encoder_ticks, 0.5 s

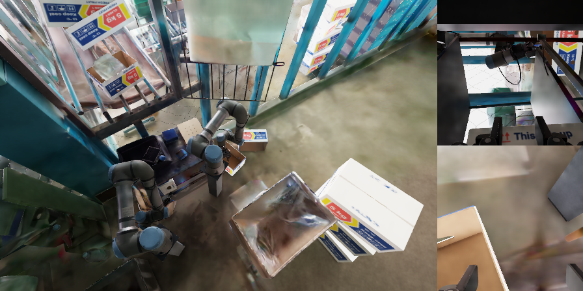R joints 1 -1 93 17 109 -54, 52 -540 204, -34 32 -88, 54 83 9, 87. L joints 47 -8 133 -119 139 -86, 212 9 414, -7 -99 -8, 0 8 -100, 36. Camera -371 214 2070, 27 -41 -87, -84 -54 0
2064,2033,3101,2246,3284,1434,87,2579,1953,3565,694,3629,1075,36

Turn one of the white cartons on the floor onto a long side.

2202,2016,3115,2111,3267,1301,88,2579,1953,3565,694,3629,1075,36
